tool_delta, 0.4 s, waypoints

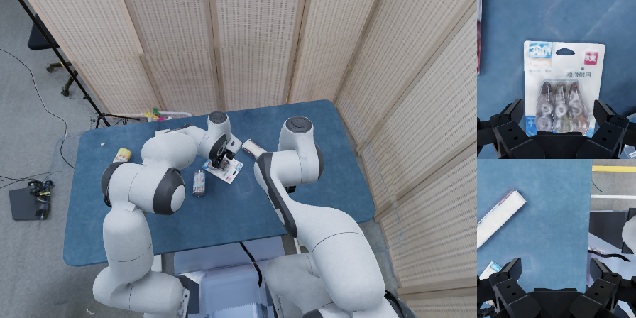R 157 928 424, 2 100 -3, 14 -3 -99, 85. L -86 1159 633, 0 100 0, -50 0 -87, 85. Camera 1224, -1 88 48, 100 1 0

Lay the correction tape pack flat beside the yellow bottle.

L504503551500499498500
